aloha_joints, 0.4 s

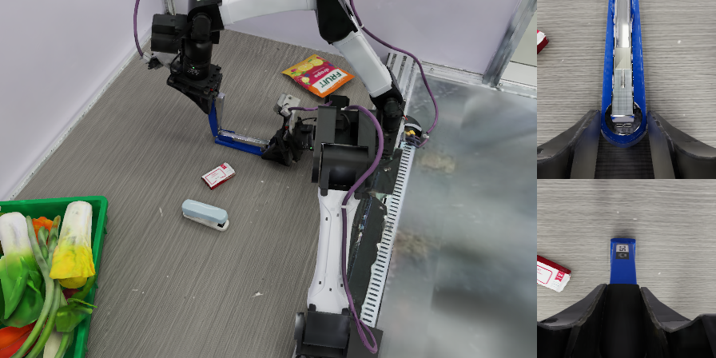R joints 24 126 117 -70 6 21, 405 -129 116, 22 -1 -98, 4 -100 2, 26. L joints -77 135 85 -6 -70 -54, 252 -131 18, 95 2 -30, 2 -100 -1, 37. Camera 4 561 868, 20 -57 -80, -94 -34 0
[-1.340, 2.359, 1.483, -0.106, -1.214, -0.941, 0.43, 0.420, 2.192, 2.040, -1.221, 0.099, 0.367, 0.31]

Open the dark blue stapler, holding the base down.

[-1.340, 2.359, 1.485, -0.110, -1.213, -0.942, 0.38, 0.397, 2.253, 2.085, -1.140, 0.117, 0.364, 0.26]
